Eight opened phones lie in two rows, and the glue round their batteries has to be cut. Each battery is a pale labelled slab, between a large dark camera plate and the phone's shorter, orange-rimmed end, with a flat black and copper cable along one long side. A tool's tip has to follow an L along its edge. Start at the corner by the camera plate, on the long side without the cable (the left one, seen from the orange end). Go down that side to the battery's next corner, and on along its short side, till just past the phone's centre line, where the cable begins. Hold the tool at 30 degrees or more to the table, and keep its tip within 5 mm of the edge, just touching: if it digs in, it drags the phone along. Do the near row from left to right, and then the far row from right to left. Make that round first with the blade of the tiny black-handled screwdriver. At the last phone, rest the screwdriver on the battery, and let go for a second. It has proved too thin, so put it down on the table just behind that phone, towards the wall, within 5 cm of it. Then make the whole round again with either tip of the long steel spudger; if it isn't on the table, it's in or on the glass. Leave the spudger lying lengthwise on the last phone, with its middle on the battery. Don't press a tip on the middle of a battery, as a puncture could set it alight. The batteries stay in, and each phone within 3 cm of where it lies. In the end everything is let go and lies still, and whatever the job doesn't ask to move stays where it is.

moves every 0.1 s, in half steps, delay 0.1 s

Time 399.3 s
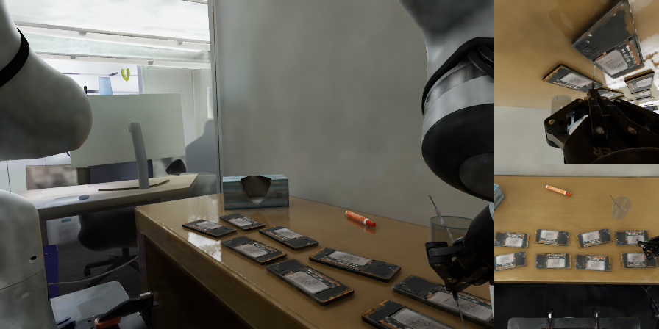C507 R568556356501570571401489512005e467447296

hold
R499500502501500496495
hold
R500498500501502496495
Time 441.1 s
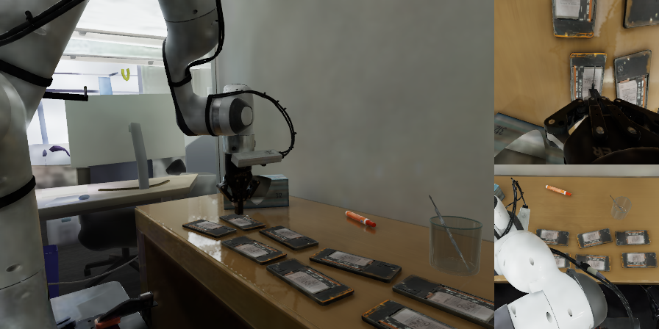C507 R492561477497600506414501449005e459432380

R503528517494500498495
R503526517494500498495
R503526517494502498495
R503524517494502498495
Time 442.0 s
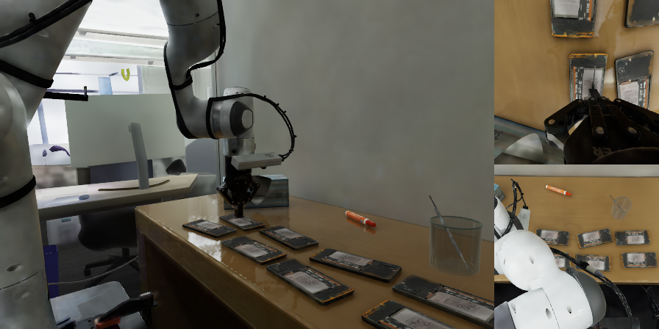C507 R492563477497600505414500449005e460433381

R503522517
R503520514
R504514512
R505510511
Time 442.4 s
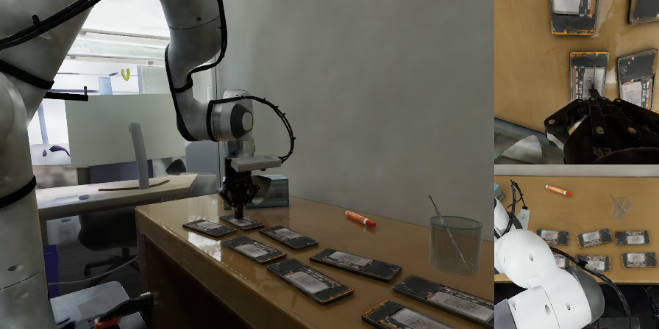C507 R492564478498600504414500449005e461434382

R503508509
R501506506
hold
hold
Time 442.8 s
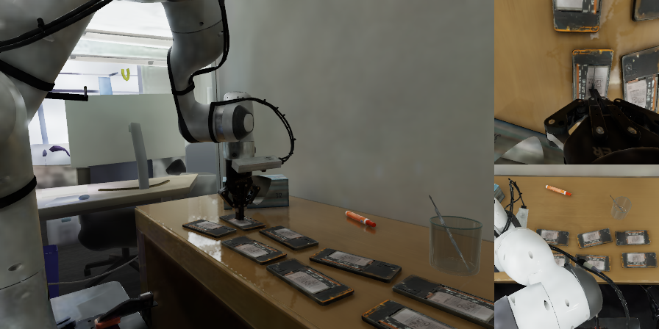C507 R493565480498600503414500450005e462436383

R501502496
R499502494
R499502494
R499502494
R499502494
R499502494
R499502494
R499502494
R499502494500500500514
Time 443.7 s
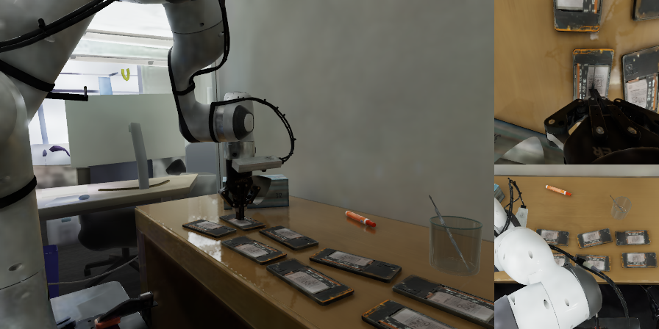C507 R493565480498600503413500450005e462436383

R498504496500500500513
R498504496500500500513
hold
hold
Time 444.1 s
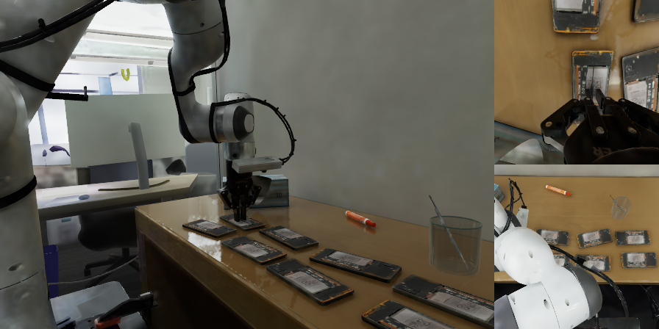C507 R493566479498600502413499450018e462436383

hold
hold
hold
hold
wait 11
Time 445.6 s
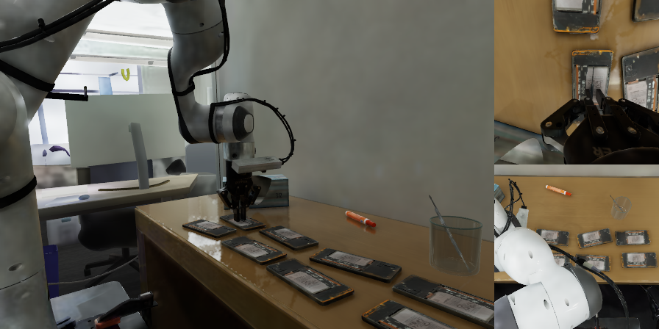C507 R492566479498600503414500450018e462436383

hold
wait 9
R500500500500500500482
R500500500500500500482
R501500498500500500484
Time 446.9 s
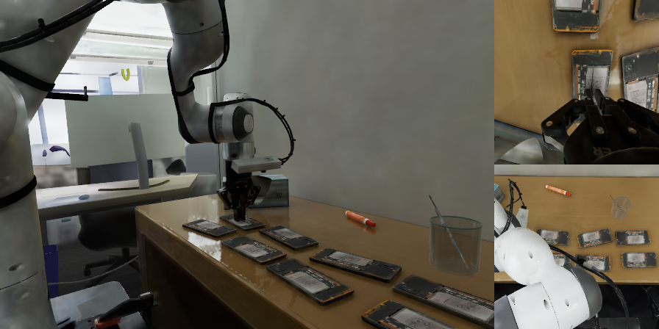C507 R492566479498600503414500450005e462436383

R501500498500500500493
R503498499500500500495
R503498499500500500495
R503500499500500500495
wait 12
R503492499
R503486499
R501478498
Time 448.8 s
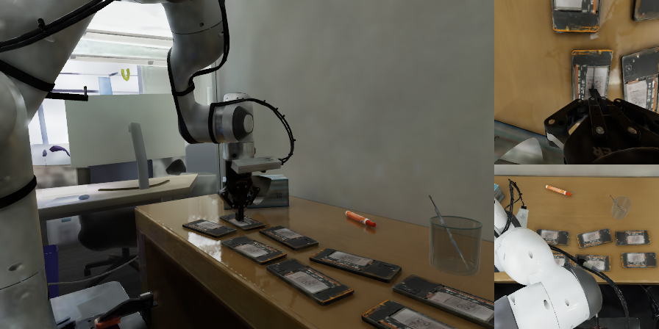C507 R493566479498600503413500450005e462436383

R499468502
R498462503
R498460506
R512458511
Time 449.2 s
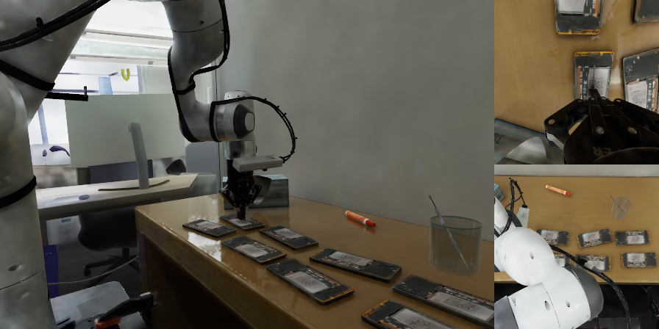C507 R494564479499600504413501450005e462435382

R527458518
R549466531
R566474545
R564498548497496505495
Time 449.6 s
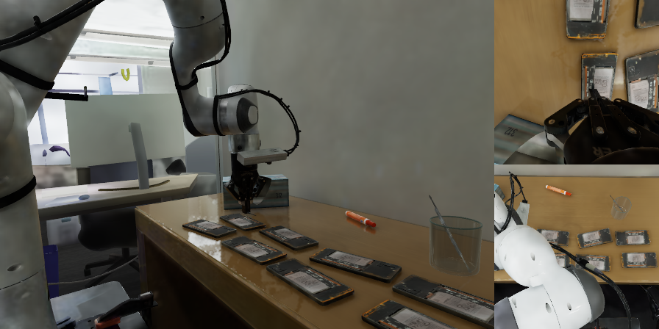C507 R500559481501600504413502451005e462436383

R557520548497496505495
R538532540497496505495
R522532532497496505495
R510524524496496502495
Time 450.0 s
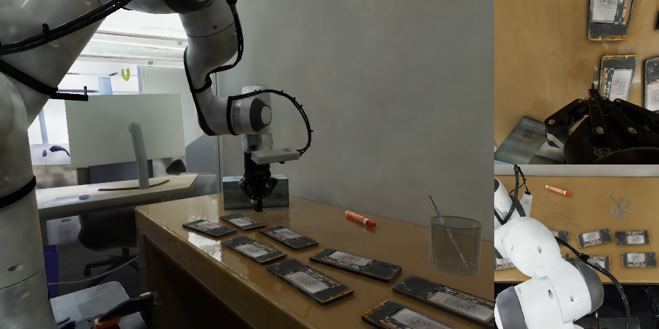C507 R507563485499600504413501451005e466440385

R505516521497496501495
R505510518496494499495
R504506515497494498495
R506506516497494498495
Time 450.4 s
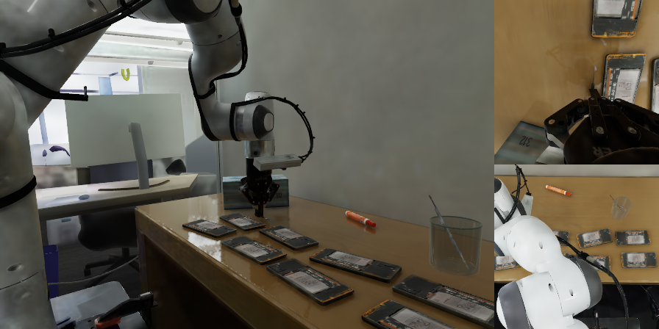C507 R507565485497600504413500451005e468443386

R507506514
R507504514
R507504514
R506504516
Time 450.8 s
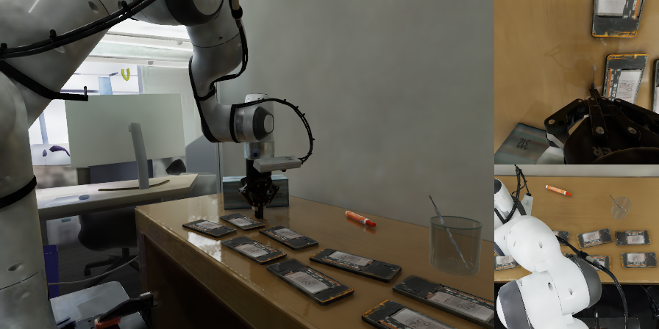C507 R506566485497600503413499451005e468443387

R506502516
R508502517
R508502517
R508502517
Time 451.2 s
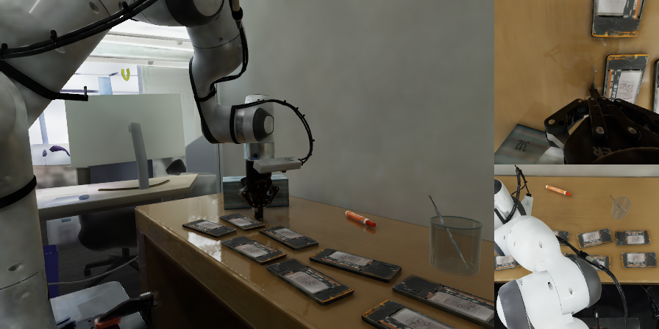C507 R506567485497600503413499451005e468444387

R508502517
R508502517
R508500517
R504500515
R503500509
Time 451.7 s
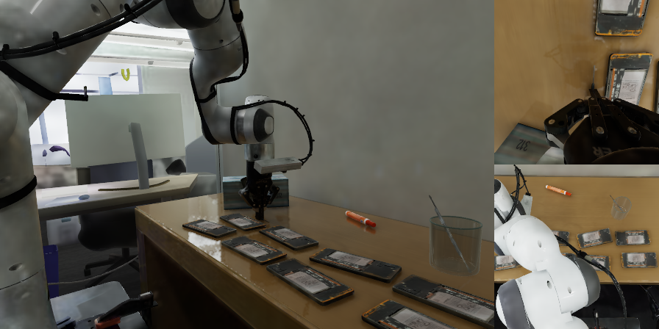C507 R507567487498600503413500450005e468445388

hold
hold
R501498496
R499498494
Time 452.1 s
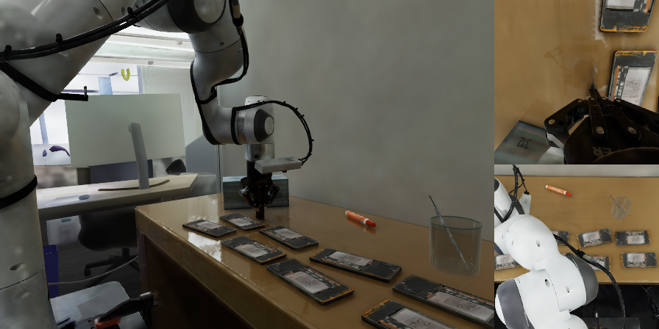C507 R508568487499600503414500449005e468445389

R498498496
hold
hold
hold
R498498499500502500514
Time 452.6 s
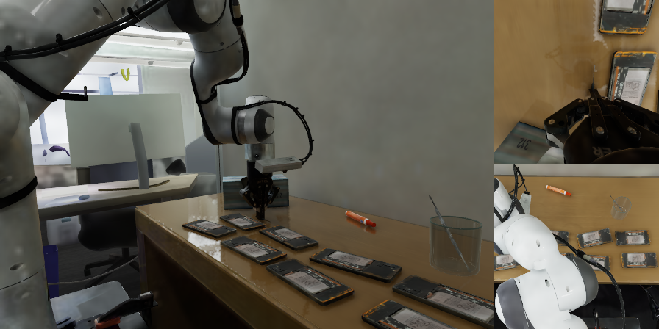C507 R508568487498600502414500449005e468445389

R498498499500502500514
R498498499500502500514
R498498499500502500505
hold
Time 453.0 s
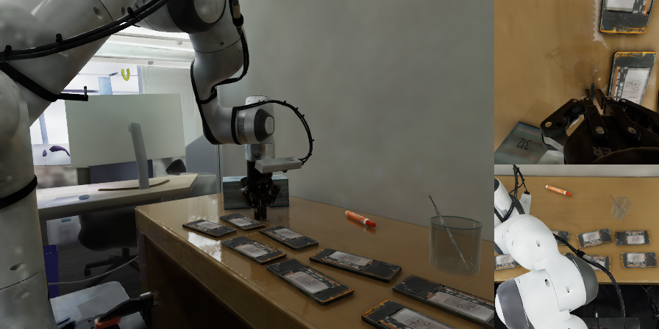C507 R508568487498600502414500449019e468445389

hold
hold
hold
hold
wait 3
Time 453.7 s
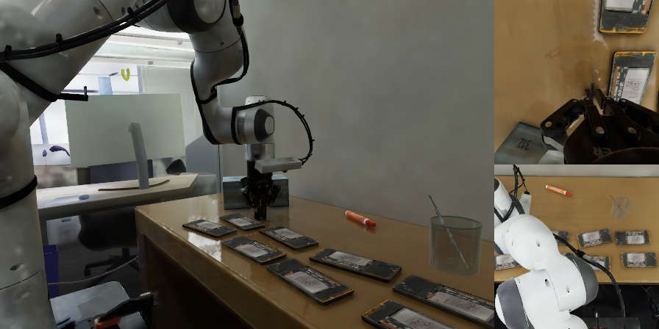C507 R508568487498600502413500450018e468445389

hold
R498490499
R498484499
R497470498
R497460498
R495462497
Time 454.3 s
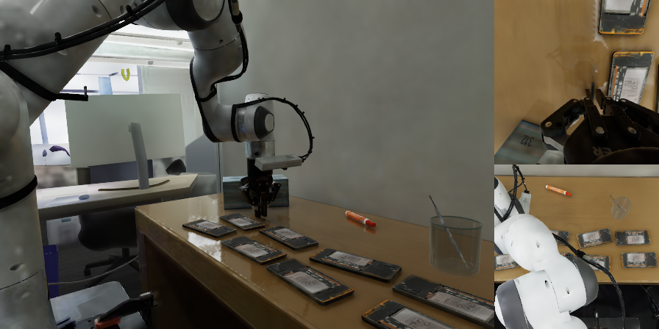C507 R508564487499600502414501450018e467444388

R495470497
R497468493
R500464490
R509452480501508506500
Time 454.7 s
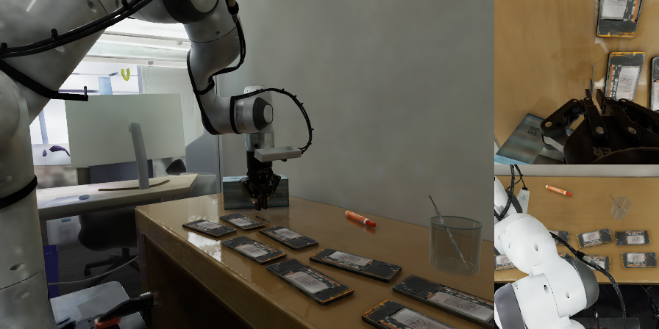C507 R509559487500600502413501450018e466441387

R517442471501512506500
R527440460502520504500
R531442454502526504500
R533450447502532504500
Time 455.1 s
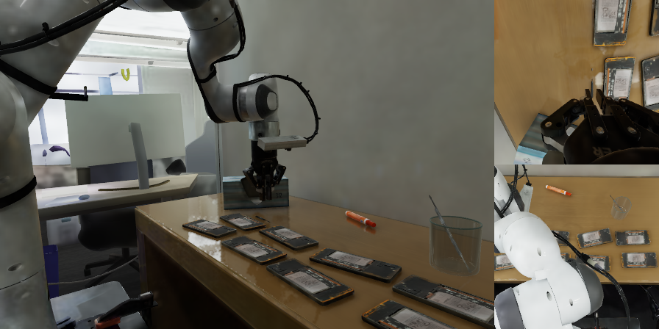C507 R513550483500600502409501458018e464438383

R532456445501538503500
R536462443501544503500
R538466441501548503500
R539470439501554503505
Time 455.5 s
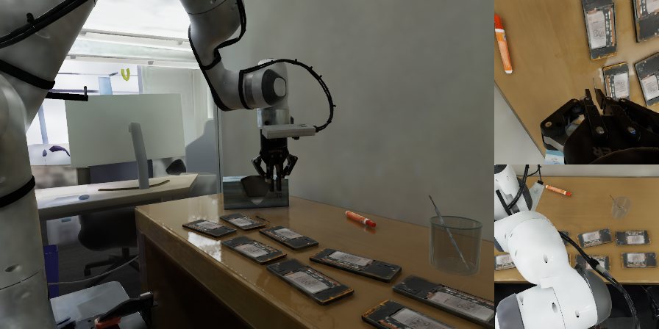C507 R520544476500600502402501478018e463434379

R541472439501560503505
R541474439499564502500
R541474439499568502500
R541476439501570503500
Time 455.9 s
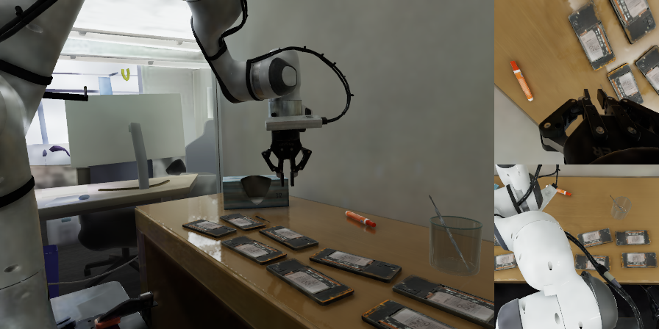C507 R528539467501600501401501510023e461431375

R543478440501574503500
R543482440501576503500
R543484440499580504500
R542486441499582504500
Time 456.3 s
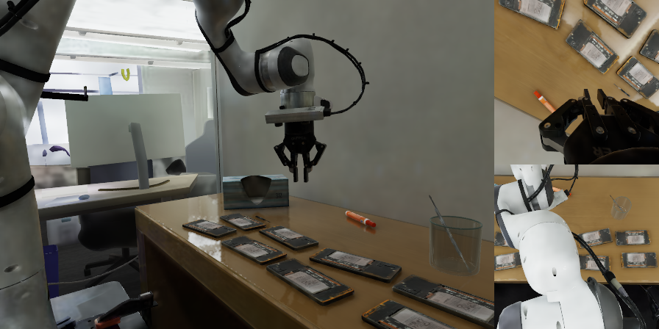C507 R536535458502600500412501547023e460429373

R544486443501582506500
R546486446502584504500
R547486448503586502500
R549486449502586501500
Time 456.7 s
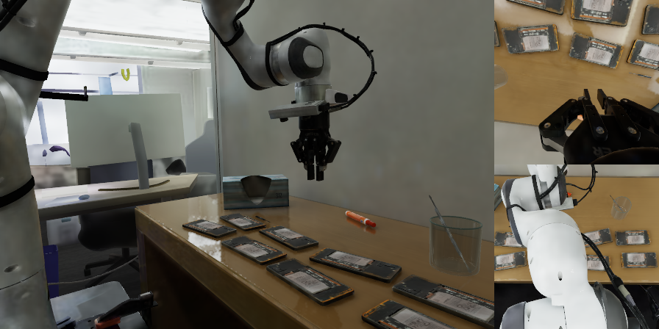C507 R545533447501600499445501584023e460428371

R548486450501586503500
R550488451502588504500
R550490454503588502500
R552492455503586502505
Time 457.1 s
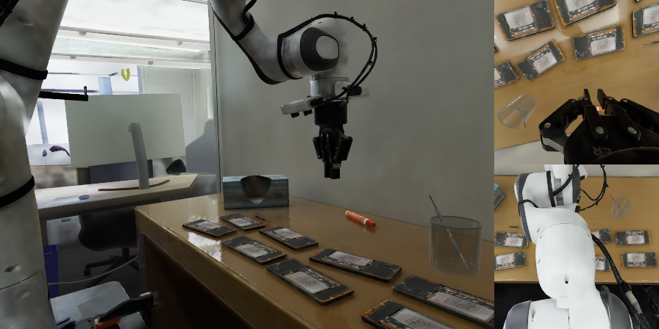C507 R551531439501600499483501598023e460427369

R552494455503584502505
R552494455502584504500
R553496456501582503500
R555498458501580503500
